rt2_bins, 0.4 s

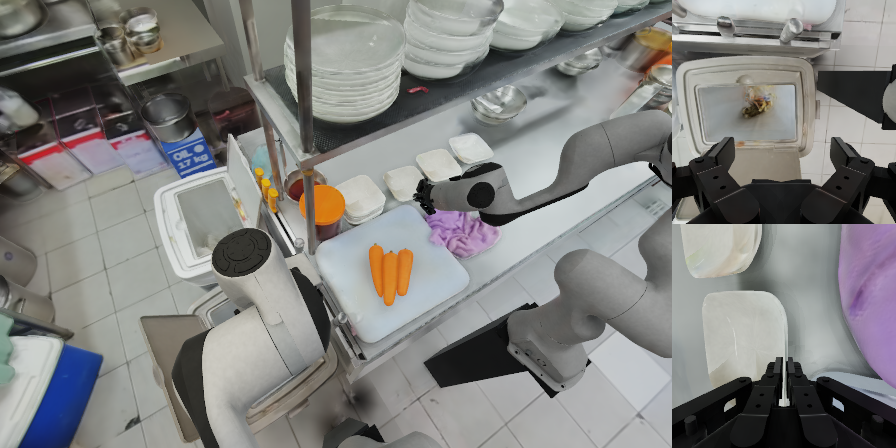R 540 -296 56, 59 -10 -80, -79 13 -60, 3. L 332 309 296, -1 0 -100, -100 -2 1, 85. Camera 149 305 946, 43 -28 -86, -52 -85 2

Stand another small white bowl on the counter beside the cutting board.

0 129 128 128 128 128 128 255 128 128 128 128 128 128 0
